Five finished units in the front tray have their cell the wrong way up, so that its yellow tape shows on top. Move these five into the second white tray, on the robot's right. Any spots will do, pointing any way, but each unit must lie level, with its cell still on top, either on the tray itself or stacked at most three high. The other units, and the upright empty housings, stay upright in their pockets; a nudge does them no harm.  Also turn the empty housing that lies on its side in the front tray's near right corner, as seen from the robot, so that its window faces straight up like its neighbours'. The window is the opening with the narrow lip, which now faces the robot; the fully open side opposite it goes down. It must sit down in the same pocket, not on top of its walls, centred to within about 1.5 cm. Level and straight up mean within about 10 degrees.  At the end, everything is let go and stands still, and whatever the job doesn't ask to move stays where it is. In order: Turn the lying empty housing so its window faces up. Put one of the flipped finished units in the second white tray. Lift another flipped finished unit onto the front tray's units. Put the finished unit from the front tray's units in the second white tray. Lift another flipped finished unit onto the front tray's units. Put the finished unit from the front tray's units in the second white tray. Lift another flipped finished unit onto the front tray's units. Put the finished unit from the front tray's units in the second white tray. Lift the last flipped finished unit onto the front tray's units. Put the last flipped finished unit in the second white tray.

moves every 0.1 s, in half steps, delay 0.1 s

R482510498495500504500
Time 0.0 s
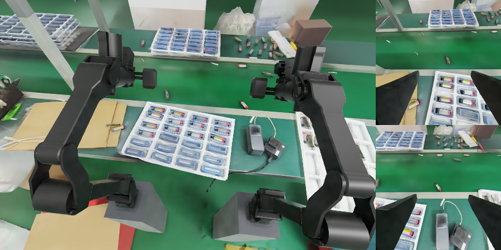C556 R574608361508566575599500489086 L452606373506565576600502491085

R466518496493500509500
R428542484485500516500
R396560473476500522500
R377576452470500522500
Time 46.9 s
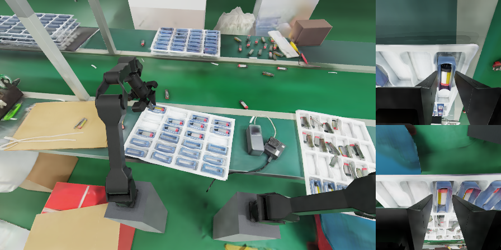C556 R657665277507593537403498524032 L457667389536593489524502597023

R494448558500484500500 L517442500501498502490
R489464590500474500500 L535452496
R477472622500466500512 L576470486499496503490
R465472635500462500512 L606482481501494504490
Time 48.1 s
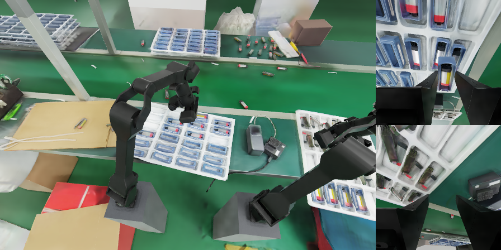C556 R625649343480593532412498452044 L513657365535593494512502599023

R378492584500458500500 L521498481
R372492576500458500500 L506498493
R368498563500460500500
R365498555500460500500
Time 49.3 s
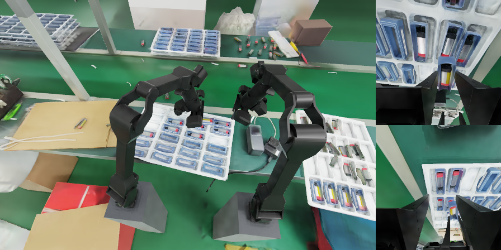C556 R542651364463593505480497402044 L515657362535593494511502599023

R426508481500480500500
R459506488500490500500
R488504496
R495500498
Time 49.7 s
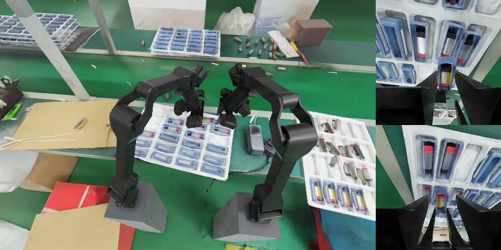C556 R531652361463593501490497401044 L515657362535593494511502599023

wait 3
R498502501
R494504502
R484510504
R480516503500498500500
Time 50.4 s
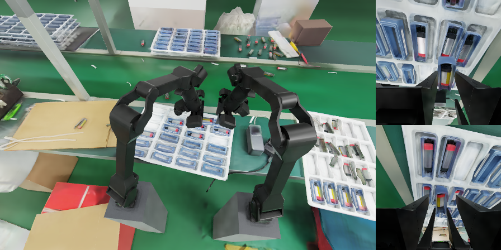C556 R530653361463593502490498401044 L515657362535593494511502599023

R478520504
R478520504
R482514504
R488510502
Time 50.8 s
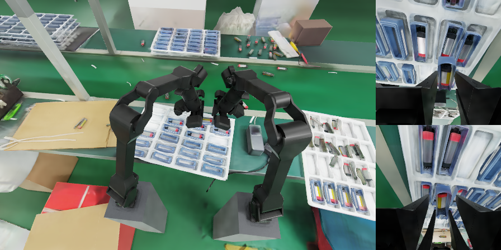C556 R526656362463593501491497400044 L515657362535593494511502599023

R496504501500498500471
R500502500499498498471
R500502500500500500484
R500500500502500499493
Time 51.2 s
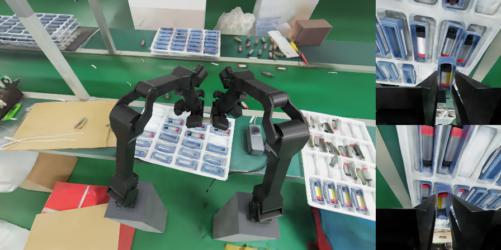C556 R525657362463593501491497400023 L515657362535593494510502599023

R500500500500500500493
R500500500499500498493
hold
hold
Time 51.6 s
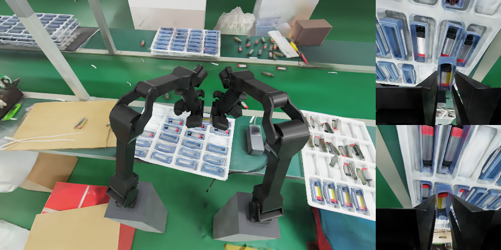C556 R525657362463593501491497400023 L515657362535593494510502599023

hold
L500502500500500500515
L500500500500500500514
L500498500500500500511
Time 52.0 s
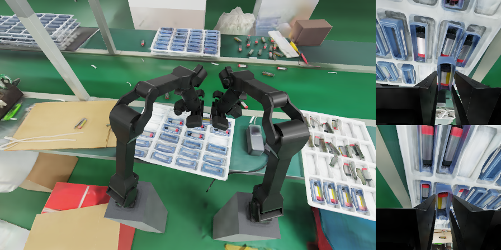C556 R525657362464593501491497400023 L515657362535593494511502599039

L498494501
R515498505501504502490 L482484503503502501500
R530496512500508500490 L466472506503504503500
R570490527500520500490 L432464513509510512500
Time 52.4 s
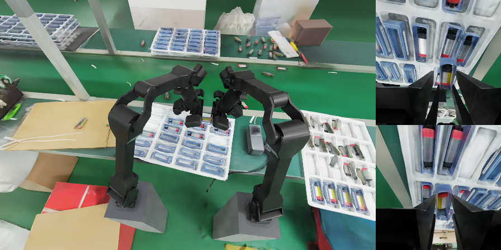C556 R528657363463593502488497401022 L512654363535594495512500599037

R600484537500526500490 L406464516511514519500
R627484536500534500490 L376460512514520527540
R638484531500536500490 L361458505511524530540
R643486521500536500490 L357456494508526533536
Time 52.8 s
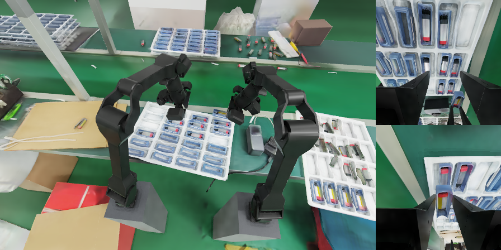C556 R548654369464593509470498405022 L493647365522598499523496597060

R644484514500536500490 L360456486504528533515
R643488500500536500490 L392466481501524525500
R646490490500536500490 L418472480499518520500
R646492479500536500490 L455486489500510511500
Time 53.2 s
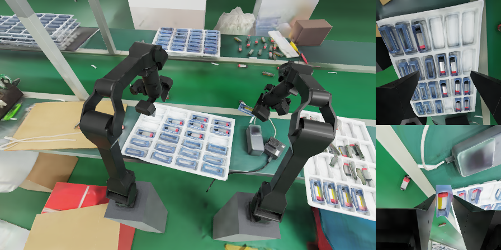C556 R580651371468593519444498417022 L467638362502600499541500591084

R643492472500536500490 L481494494
R640496458500536500490 L495498498
R637498449500536500490
R634500437500538500490
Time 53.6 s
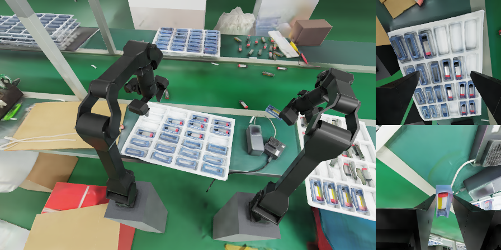C556 R609650363474593526425498434022 L464637361500600499543501590084

R631502429500538500490
R624504419500536500490
R618506411500536500490
R610506401500536500490
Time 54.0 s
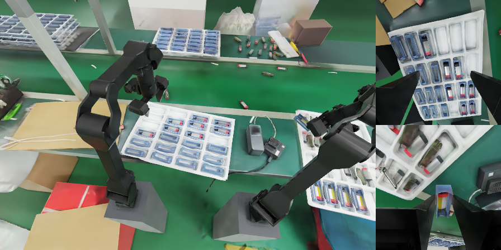C556 R634651347482593532411497455022 L464637361500600498543502590084

R607508393500536500490
R598512384500536500490
R589514379500536500490
R576518373501536502490
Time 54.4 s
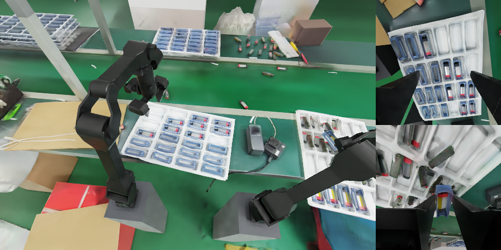C556 R653653324490593535402497479022 L464637361500600498543502590084

R572518366500536500490
R559520360500536500490
R549522358500536500490
R537522360500536500490
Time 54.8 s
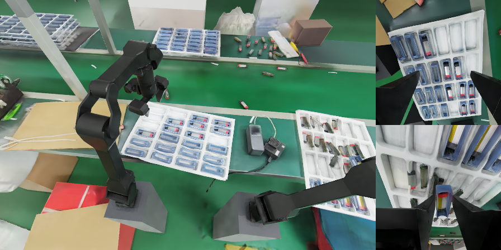C556 R664657300498593537400497501022 L464637361500600498543502590084

R528524364500534500490
R515518398500524500490
R508514431500516500490
R502506471500506500490
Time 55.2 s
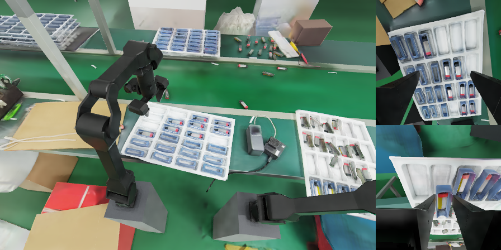C556 R669661276506593537403497522022 L464637361500600498543502590084

R501502491
hold
hold
hold
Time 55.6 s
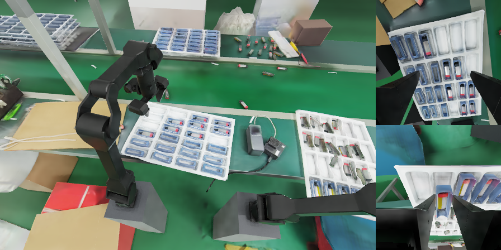C556 R669661275506593536403497523022 L464637361500600498543502590084

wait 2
R500504500
R497508499500502500490
R497518499
R497524499501504502490
R497522499
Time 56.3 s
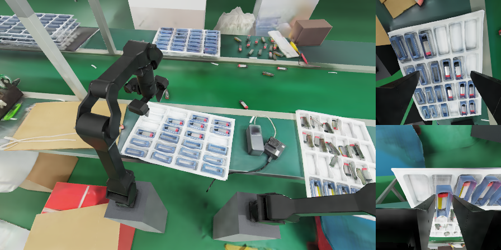C556 R669664274506593536403497524022 L464637361500600499543501590084

R497520499
R500518500
R500518500
R500514500
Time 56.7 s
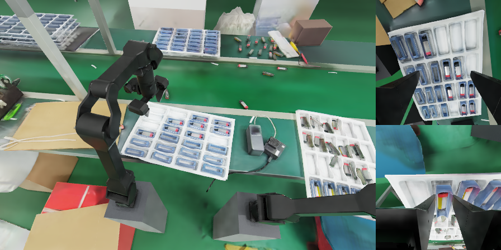C556 R669668274506593536403497525022 L464637361500600499543501590084

R498510501
R500504500500500500514
R498502501500500500512
R500500500500500500509
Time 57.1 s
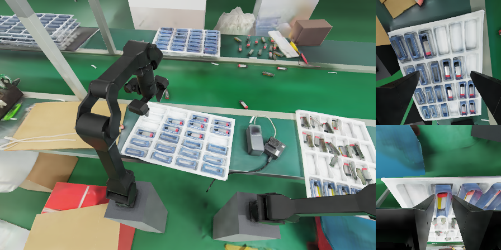C556 R668669274506593537403497525038 L464637361500600499543501590084

hold
hold
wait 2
R499488498
R500476500
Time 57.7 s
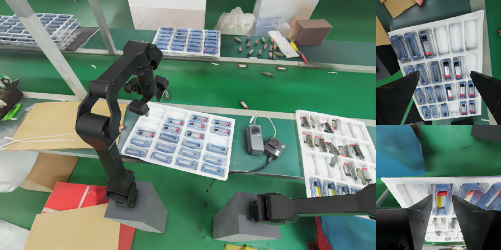C556 R669668274506593537403497525032 L464637361500600499543501590084

R494454502
R489438506
R466432517499500498540
R442438528499500498540
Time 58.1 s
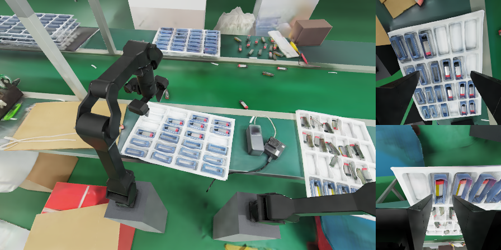C556 R666657276506593537403497525046 L464637361500600499543501590084

R431446532500500500539
R430448530500500500518
R452464520500500500506
R474482512
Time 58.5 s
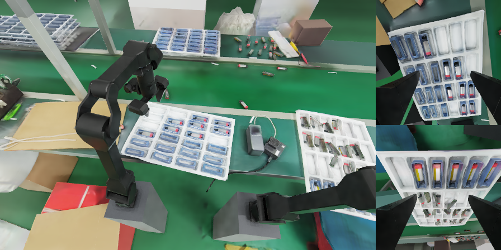C556 R654648281507593537403497524086 L464637361500600499543501590084

R491494504
R496498501
hold
hold
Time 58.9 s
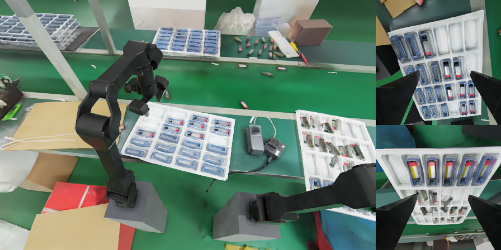C556 R652646282506593537403497524086 L464637361500600499543501590084

hold
hold
hold
hold
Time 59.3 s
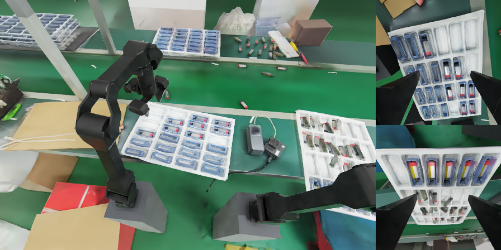C556 R652646282506593537403497524086 L464637361500600499543501590084

hold
hold
hold
hold
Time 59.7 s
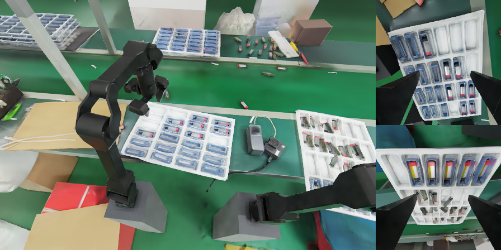C556 R652646282506593537403497524086 L464637361500600499543501590084

hold
hold
hold
hold
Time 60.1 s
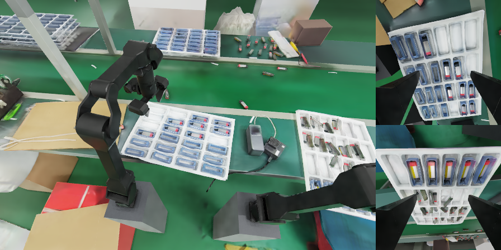C556 R652646282507593537403497524086 L464637361500600499543501590084

done
